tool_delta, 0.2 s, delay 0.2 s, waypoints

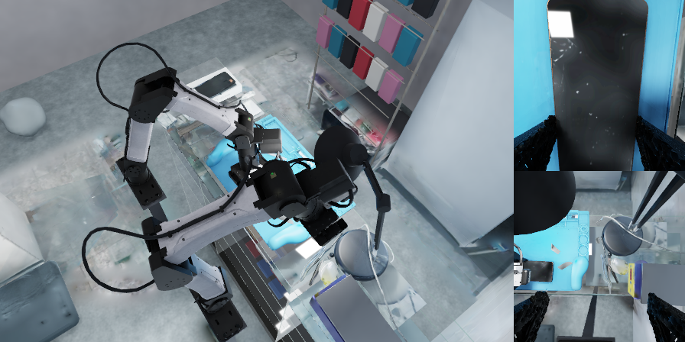R 137 743 356, 38 88 27, 55 2 -83, 94. L -11 1018 584, 10 97 -21, -84 -3 -54, 74. Camera 1038, 0 85 53, 100 0 0

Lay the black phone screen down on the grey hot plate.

R477476522519511521500 L512503451505516473484
